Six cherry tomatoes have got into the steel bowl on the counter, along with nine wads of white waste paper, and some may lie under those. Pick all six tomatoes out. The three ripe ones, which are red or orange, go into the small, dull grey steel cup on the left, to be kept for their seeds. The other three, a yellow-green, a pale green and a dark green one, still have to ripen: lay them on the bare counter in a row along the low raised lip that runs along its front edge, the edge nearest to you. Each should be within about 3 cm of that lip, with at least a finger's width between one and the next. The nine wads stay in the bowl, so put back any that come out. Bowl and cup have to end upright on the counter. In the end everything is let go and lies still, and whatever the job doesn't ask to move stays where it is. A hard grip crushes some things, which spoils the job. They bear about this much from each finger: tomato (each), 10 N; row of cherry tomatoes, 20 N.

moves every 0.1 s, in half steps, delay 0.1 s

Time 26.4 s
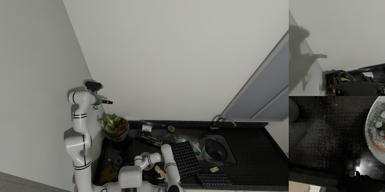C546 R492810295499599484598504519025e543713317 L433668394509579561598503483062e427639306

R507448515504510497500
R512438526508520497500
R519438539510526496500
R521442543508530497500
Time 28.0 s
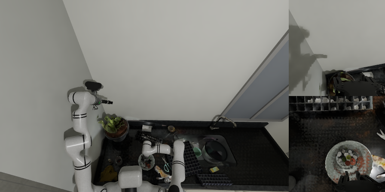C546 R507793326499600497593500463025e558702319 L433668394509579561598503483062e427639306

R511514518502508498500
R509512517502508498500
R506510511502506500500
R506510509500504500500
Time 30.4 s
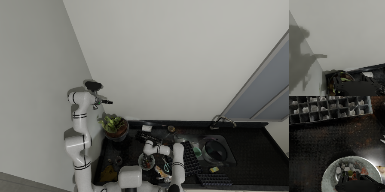C546 R511805333501600500589499454025e559709317 L433668394509579561598503483062e427639306

R498510500
R500512500
R500514498
R498512498
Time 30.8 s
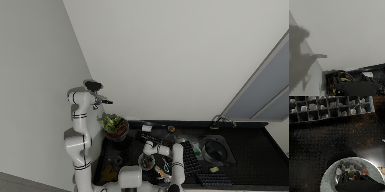C546 R511807334501600500589499454025e558710316 L433668394509579561598503483062e427639306

R498512500
R498508500500502502495
R498504498500502502495
R498500500500500502494
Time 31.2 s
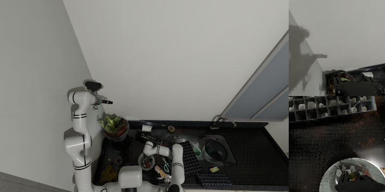C546 R511809333500600500588500453023e558712316 L433668394509579561598503483062e427639306

R500500500500500500494
hold
hold
hold
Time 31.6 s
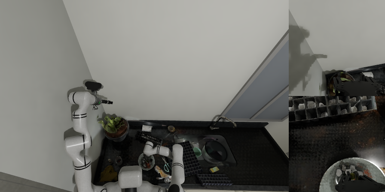C546 R511809333500600500588500453017e558712316 L433668394509579561598503483062e427639306

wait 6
R498486500
R498474500
R497444494500496502500
R498424486498494502500
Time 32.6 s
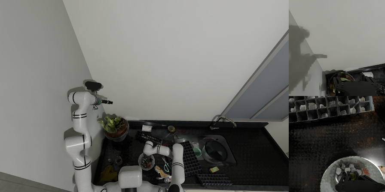C546 R511805333500600499588500453017e559710317 L433668394509579561598503483062e427639306

R493426459494488501500
R489438431490482502500
R485466419490482502500
R488490427492484501500e497520494
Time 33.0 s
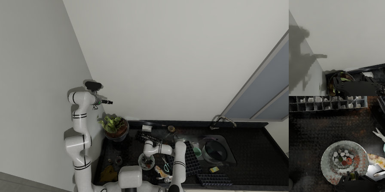C546 R509792322499600494592498461017e561704318 L433668394509579561598503483062e427639306

R489500431492484501500e493528493
R490502453492490501500
R492500463494492501500
R492500463494492501500
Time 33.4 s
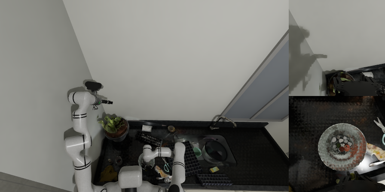C546 R507792311500599489595497470017e560707317 L433668394509579561598503483062e427639306

R491500461494492503500
R493500471496494503500
R496500474496494501500
R496500478
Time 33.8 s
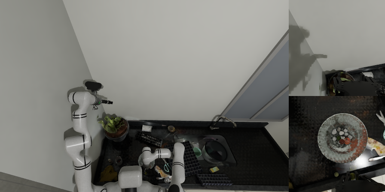C546 R506791305499599486597497474017e559708317 L433668394509579561598503483062e427639306

R497500482
R495500485498496500500
R495500485
R495500485498496502500
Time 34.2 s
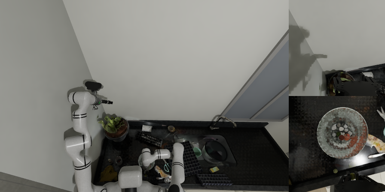C546 R506792302500599485597496476017e558709317 L433668394509579561598503483062e427639306

R496500488
R497502494
hold
hold
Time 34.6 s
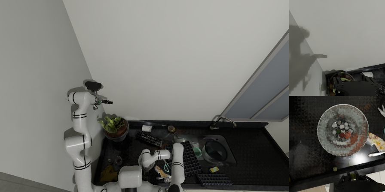C546 R506792300499599485597497477017e558710317 L433668394509579561598503483062e427639306

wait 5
R499522494
R500544486500498498500
R499554484
R496548487
R498542490
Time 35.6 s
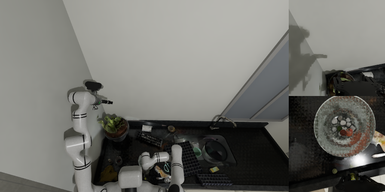C546 R505800298500599485598496478017e557714315 L433668394509579561598503483062e427639306

R499532492
R499526496
R498522498
R500518500
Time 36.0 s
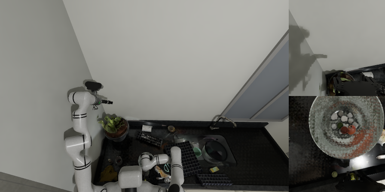C546 R505806296500599484598496478017e557718313 L433668394509579561598503483062e427639306

R500516500e504516489
R500514500e504516489
R500510500
R502510502
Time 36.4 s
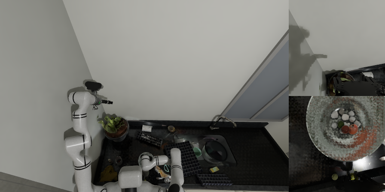C546 R505809296500599484598497478017e557720312 L433668394509579561598503483062e427639306

R502514502
R500510500500500500506
R500504500500500500506
hold
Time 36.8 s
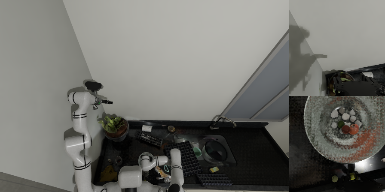C546 R505811296500599484598497478020e557721311 L433668394509579561598503483062e427639306

hold
hold
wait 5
R500480500
R500462500
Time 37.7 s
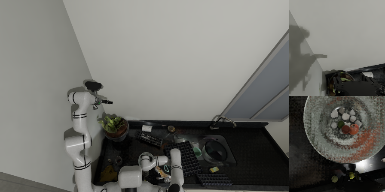C546 R505811296500599484598496478022e557721311 L433668394509579561598503483062e427639306

R499452508502486502500
R502452512505472503500
R502452514505466503500
R505452515504464501500
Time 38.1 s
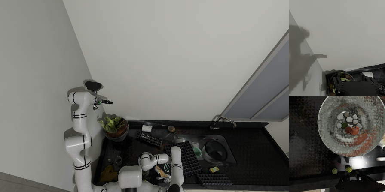C546 R505802297500599485600498491022e556716314 L433668394509579561598503483062e427639306

R504458522506464501500
R502462526507464503500
R503472530507464503508e501480508
R506478536507464503508e505484505
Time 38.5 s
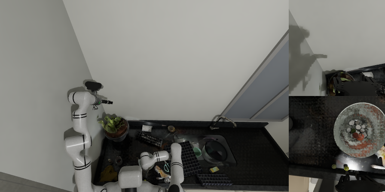C546 R505794301502599489598500518024e556710317 L433668394509579561598503483062e427639306

R507486539504464501506
R508490545504466501500
R504494550505466503500
R505498552505466503500
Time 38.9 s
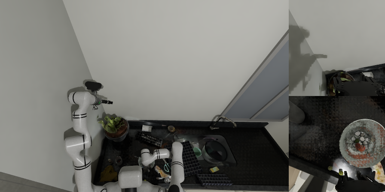C546 R507792308503600492589501545030e557706318 L433668394509579561598503483062e427639306

R505500554507466503500
R505500552507466503500
R503498532504482501500
R503502528502484502500
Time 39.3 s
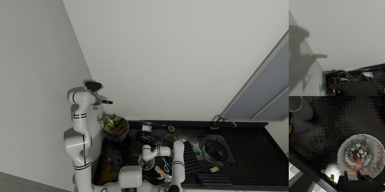C546 R508792318502600496576501565031e559704319 L433668394509579561598503483062e427639306

R503506530502476502500
R505506530504482501500
R504506522504486501500
R503508518502488502500
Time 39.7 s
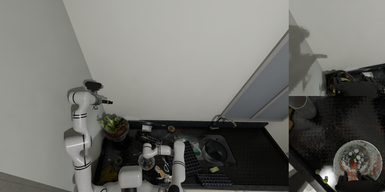C546 R508794323501600498566501575031e559703319 L433668394509579561598503483062e427639306

R503510516500490502500
R502508514500490500500
R502508512502492500500
R500508510502490502500e503512495
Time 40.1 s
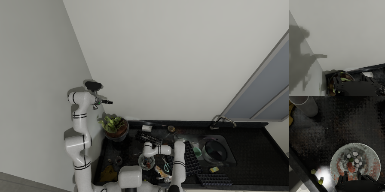C546 R509796326501600499559500581031e560703319 L433668394509579561598503483062e427639306

R499506508502490502500e503512495
R501504504
hold
hold
